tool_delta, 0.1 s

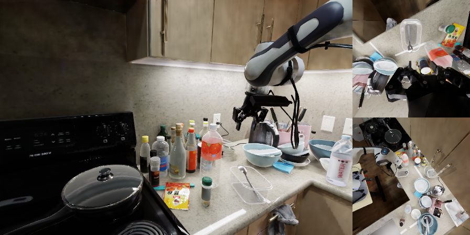R 306 191 721, -4 96 27, -99 -1 -13, 66. Camera 490, 0 20 98, 100 -2 0

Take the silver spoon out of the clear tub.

R520474518499498496499
